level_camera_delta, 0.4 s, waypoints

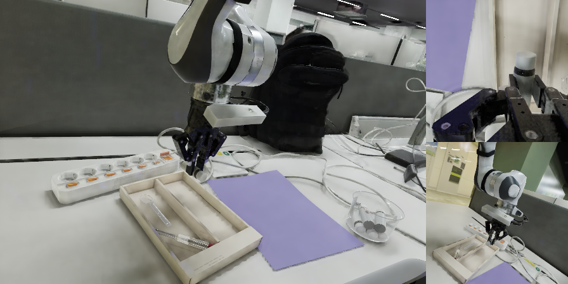R 8 291 552, -2 100 1, -79 -1 -61, 23. Camera 382, 6 37 93, 98 -17 0

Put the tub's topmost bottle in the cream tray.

R485541506498495497477
